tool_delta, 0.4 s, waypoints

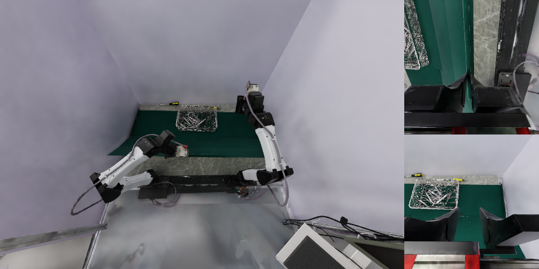R 252 573 540, 0 43 90, 100 -1 1, 50. L -145 763 306, 50 85 15, -3 19 -98, 9. Camera 965, 2 86 51, 100 -3 0

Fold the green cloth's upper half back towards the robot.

R500500500500500500501 L468537544488491492491
